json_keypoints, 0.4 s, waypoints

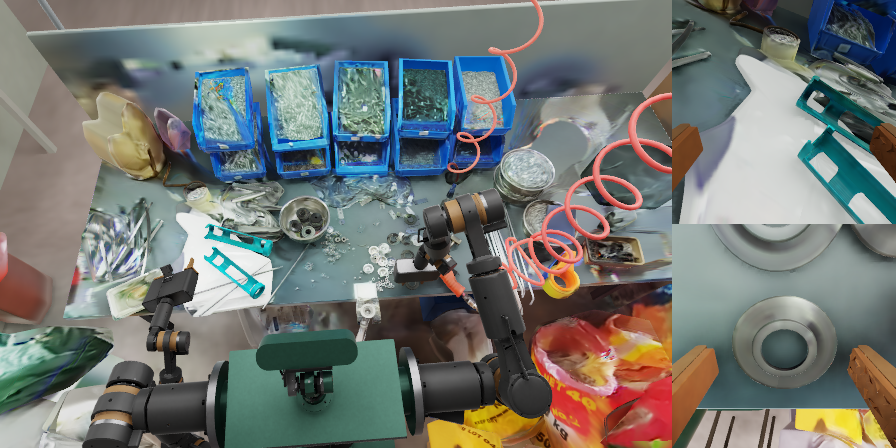R 367 -316 20, 0 0 -100, 0 -100 0, 55. L 433 414 140, 92 -1 -40, 12 -95 30, 72. Camera -89 -45 1305, 47 -2 -88, -7 -100 -1
{"right": {"points": [366.9, -315.4, 140.4, 367.3, -278.4, 20.3, 367.3, -353.2, 20.5]}, "left": {"points": [322.5, 415.9, 187.9, 438.0, 370.8, 154.1, 427.4, 458.0, 126.8]}}

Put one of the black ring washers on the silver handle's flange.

{"right": {"points": [367.6, -314.6, 137.6, 368.7, -277.7, 17.5, 368.1, -352.1, 17.7]}, "left": {"points": [322.5, 415.7, 187.9, 438.0, 370.8, 154.1, 427.3, 458.0, 126.8]}}
